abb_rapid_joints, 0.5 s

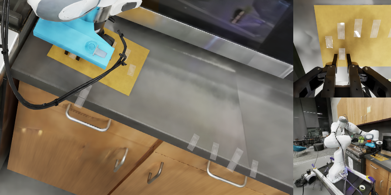R joints 56 51 -76 -129 66 123 -33, 487 -173 170, -1 -1 -100, -49 -87 1, 21. Camera 3 2 1008, 39 -33 -86, -13 -95 30
MoveAbsJ [55.6,51.4,-75.9,-128.9,65.8,122.9,-32.7], vmax, fine, tool0;
g_MoveTo 21.3;

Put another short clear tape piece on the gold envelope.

MoveAbsJ [56.5,49.4,-79.9,-130.8,63.7,121.8,-34.6], vmax, fine, tool0;
g_MoveTo 30.3;
